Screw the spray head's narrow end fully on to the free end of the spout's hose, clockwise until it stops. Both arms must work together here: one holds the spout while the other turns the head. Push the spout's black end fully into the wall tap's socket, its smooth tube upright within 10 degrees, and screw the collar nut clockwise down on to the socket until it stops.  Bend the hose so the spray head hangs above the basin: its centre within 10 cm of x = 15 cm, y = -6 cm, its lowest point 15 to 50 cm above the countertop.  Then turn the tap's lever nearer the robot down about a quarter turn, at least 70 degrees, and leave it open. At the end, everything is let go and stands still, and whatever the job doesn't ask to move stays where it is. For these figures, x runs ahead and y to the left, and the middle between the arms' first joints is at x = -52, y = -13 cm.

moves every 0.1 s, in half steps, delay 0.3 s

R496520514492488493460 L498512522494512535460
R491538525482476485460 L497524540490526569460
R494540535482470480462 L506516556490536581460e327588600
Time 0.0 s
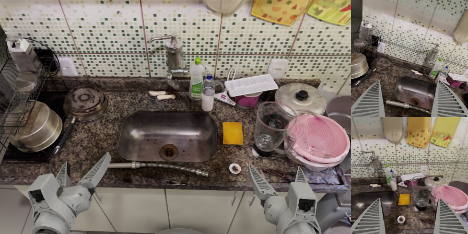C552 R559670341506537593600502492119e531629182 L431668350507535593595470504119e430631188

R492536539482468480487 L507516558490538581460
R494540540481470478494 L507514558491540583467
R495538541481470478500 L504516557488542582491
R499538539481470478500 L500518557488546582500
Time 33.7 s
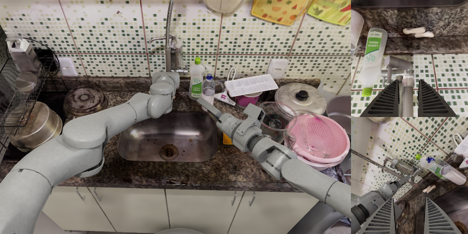C552 R519689415448524582553584509068e601641272 L485701471502548588400500503045e448612333

L499500498499498498495
L500500500499498498495
L500502500500500500495
L500500500500500500495
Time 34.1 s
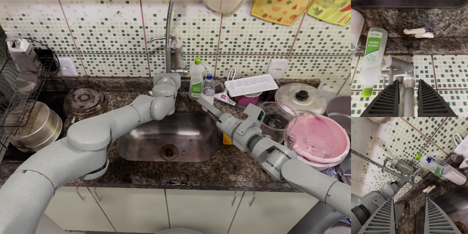C552 R519689415448524582553584509068e601641272 L486702471502548588400500502042e450613332

L501502497498500501495
L499502498498500501495
L500500500500500500495
L501500502500500500495
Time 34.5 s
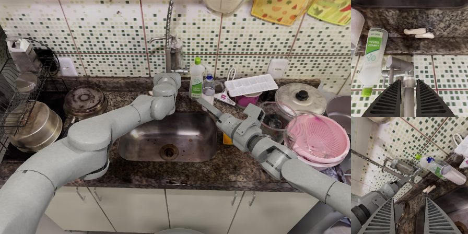C552 R519689415448524582553584509068e601641272 L486702470502548587400500502034e450613332

L501500502500500500495
L502498499500500500495
L502498499500500500495
L502500499500500500509
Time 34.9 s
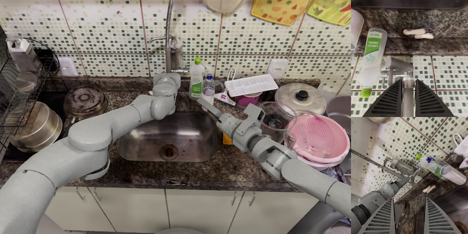C552 R519689415448524582553584509068e601641272 L485702471501549587400500501030e450613332

L501500502
hold
Le492500502
Le490500503
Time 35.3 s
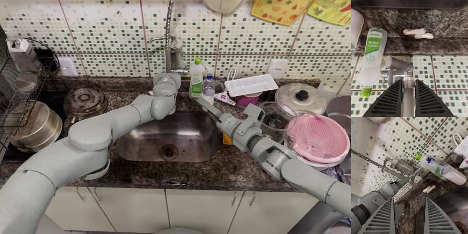C552 R519689415448524582553584509068e601641272 L485702471501549587400500501030e450613332

hold
hold
hold
hold
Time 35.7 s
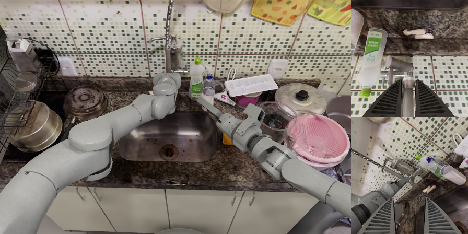C552 R519689415448524582553584509068e601641272 L485702471501549587400501501030e450613332

L502498499500504500500
L502498499500508500500
L502498499501512502500
L503500501501514502500
L503498501501518502500
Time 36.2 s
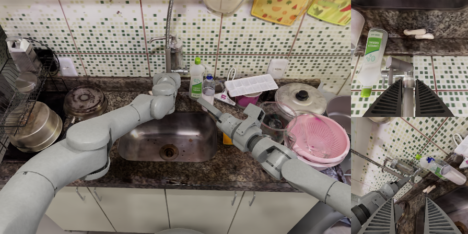C552 R519689415448524582553584509068e601641272 L485702470503549587400501503030e447613333

L502498499501520502500
L502498499500522500500
L502498499500524500500
L502498499501524502500
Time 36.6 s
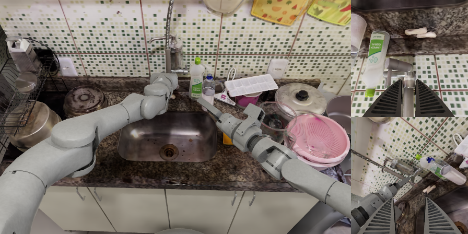C552 R519689415448524582553584509068e601641272 L485702471511549587401501512030e440613334

L502498499501524502500
L502498499501522502500
L502498499501522502500
L502498499500518500500
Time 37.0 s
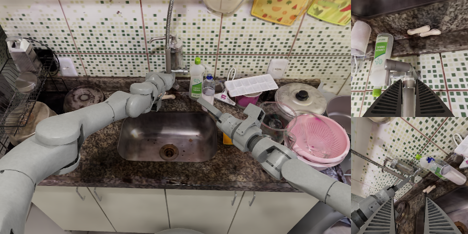C552 R519689415448524582553584509068e601641272 L486702470526549583404501530030e433611335

L503498501500516500500
L503498501501512502500
L502500499501508502500
hold
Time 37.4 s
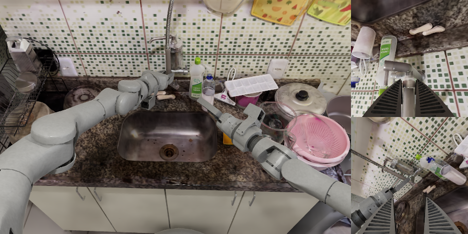C552 R519689415448524582553584509068e601641272 L486702470537548579409502542030e432611335

hold
L503500501501502502516
L503500501501502502516
L500500500501500502510
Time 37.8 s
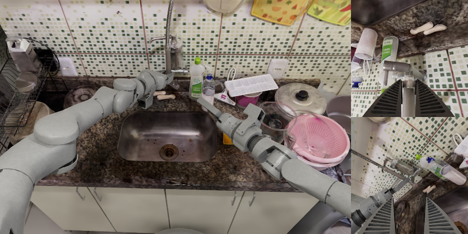C552 R519689415448524582553584509068e601641272 L486702470539548578410501544030e433611335

hold
hold
L496498502
hold
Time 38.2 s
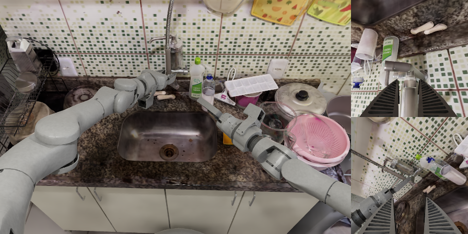C552 R519689415448524582553584509068e601641272 L487702470540548578411501545044e434611335

L498498501498498501500
L500498500496494502500
L500500500494488501500
L503498501494482501500
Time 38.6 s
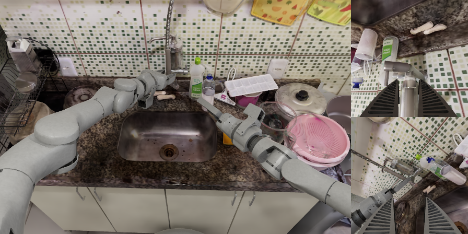C552 R519689415448524582553584509068e601641272 L486702471539549578411500545044e433611335

L502498499496480500500
L509498495495478498500
L507502496495476498500
L511504494497476499500
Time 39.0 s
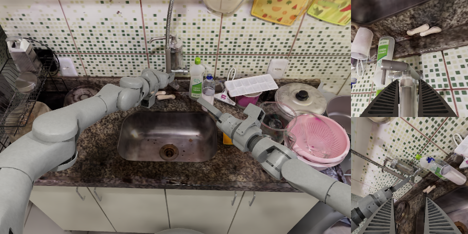C552 R519689415448524582553584509068e601641272 L485701471530551580407499536044e433609335

L508508493499476498500
L508508493501476497500
L508508493504478498500
L508508493505480497500
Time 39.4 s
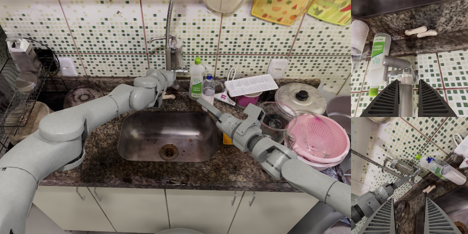C552 R519689415448524582553584509068e601641272 L485701471515552584402499518044e438610335

L507510492503486496500
L507510492501490497500
L502508495499494498500
L504506495
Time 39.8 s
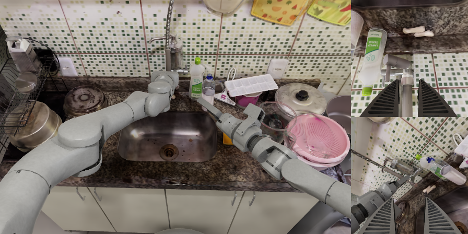C552 R519689415448524582553584509068e601641272 L485701471505549587400499506044e445612333

L500506496499498498495
L500506496499498498495
L500506496499498498495
L501504497499498498495
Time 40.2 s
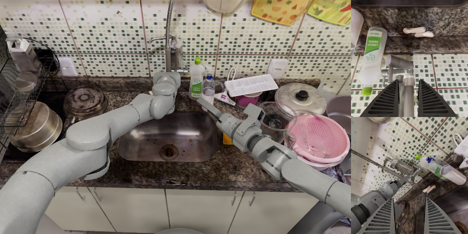C552 R519689415448524582553584509068e601641272 L485701471502548588400500503043e449613332

L502502499499500498495
L500502500500500500495
L500500500500500500495
L502500499500500500495
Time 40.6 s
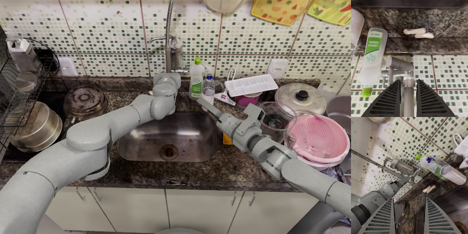C552 R519689415448524582553584509068e601641272 L485702471502549587400500502035e449613332

L500500500500500500495
L500500500500500500495
L500500500500500500495
L500500500500500500509
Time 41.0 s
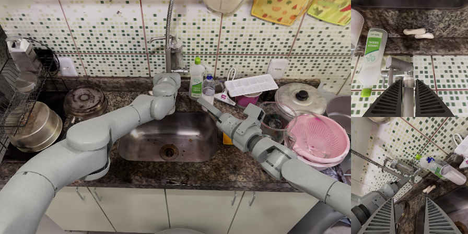C552 R519689415448524582553584509068e601641272 L485702471502549587400500502030e449613332

hold
hold
hold
L500500500500502500500
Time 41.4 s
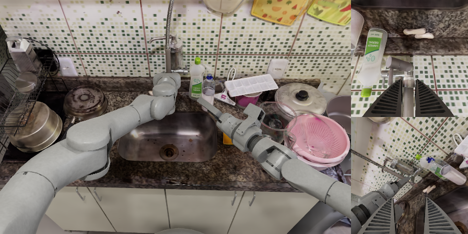C552 R519689415448524582553584509068e601641272 L485702471502549587400500502030e449613332

L502500499500506500500
L502500499500510500500
L503500501500514500500
L503500501501518502500
L502500499499522503500
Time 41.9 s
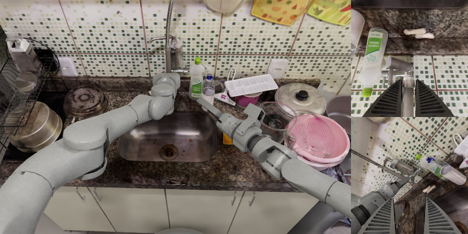C552 R519689415448524582553584509068e601641272 L485702470504549587400501504030e446613333

L502500499499524503500
L502500499501524502500
L502500499500524500500
L502500499498524501500
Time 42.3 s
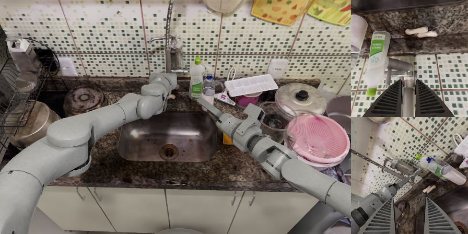C552 R519689415448524582553584509068e601641272 L486702471516549586402501518030e437612334

L502500499499524503500
L502498499501522502500
L502498499501518502500
L502498499501516502500
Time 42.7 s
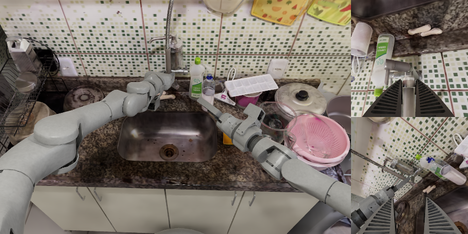C552 R519689415448524582553584509068e601641272 L486702471528549583405501531030e433611335

L502500499501512502500
L502500499501510502500
L502500499501506502500
hold
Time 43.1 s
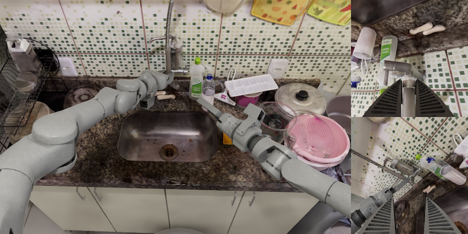C552 R519689415448524582553584509068e601641272 L486702470537549579409501542030e432611335

L502500499501502502516
L502500499501502502516
L500500500501502502510
hold
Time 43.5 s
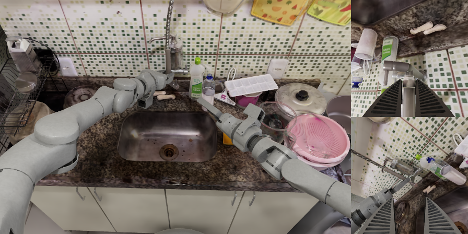C552 R519689415448524582553584509068e601641272 L486702470540549578411501545036e433611335

hold
hold
hold
L500500500498496501500
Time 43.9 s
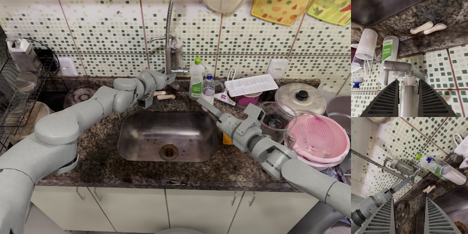C552 R519689415448524582553584509068e601641272 L486702470540549578411500546045e433611335

L498500501498492501500
L500498500496488500500
L499496503494482501500
L501496502494478501500
L506496499493476499500
L507498496495476498500
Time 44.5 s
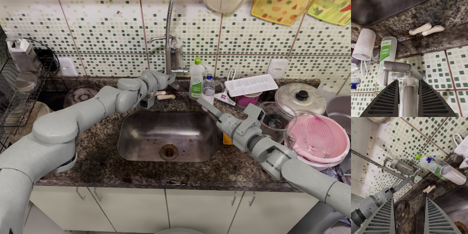C552 R519689415448524582553584509068e601641272 L486702471534550579408500540045e433610335

L507498496497476499500
L508504493502476499500
L508506493504476498500
L506508494504478498500
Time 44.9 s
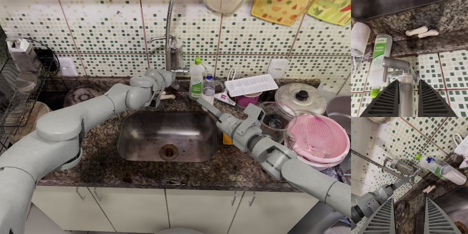C552 R519689415448524582553584509068e601641272 L485701471518553583402500522045e437609335

L506506494504480498500
L506506494503484496500
L504508495503488496500
L500506496499494498500
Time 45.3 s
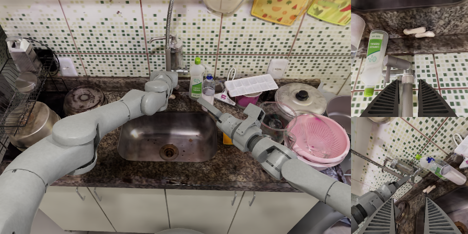C552 R519689415448524582553584509068e601641272 L485701471505549587400499507045e444612334

L502506495
L498504496499498498495
L499502498499498498495
L499502498499498498495
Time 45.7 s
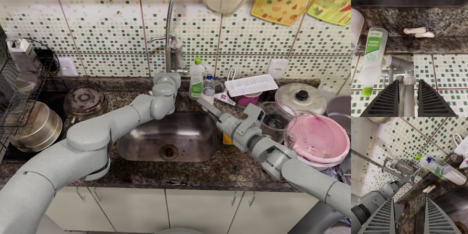C552 R519689415448524582553584509068e601641272 L486701471502548588400500503045e449613332

L499504498498498501495
L499502498498498501495
L503502496500500500495e496502500
L502500499500500500495
